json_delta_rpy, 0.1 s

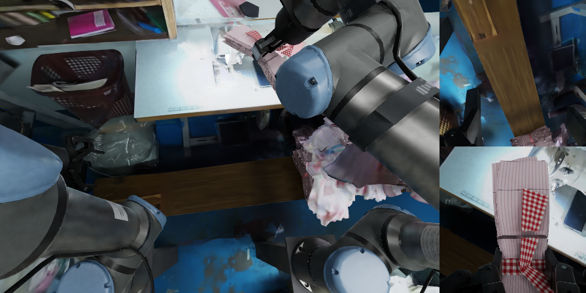R 515 -118 387, 36 23 -90, 56 -83 1, 42. L 281 337 201, 15 -34 -93, 96 -16 21, 87. Camera 95 22 792, 38 -4 -92, -4 -100 3

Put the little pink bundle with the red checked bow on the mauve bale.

{"right": {"position": {"x": -6.5, "y": -25.5, "z": 8.0}, "rotation": {"roll": 0.1, "pitch": -0.1, "yaw": -2.1}, "grip": 0.01}}
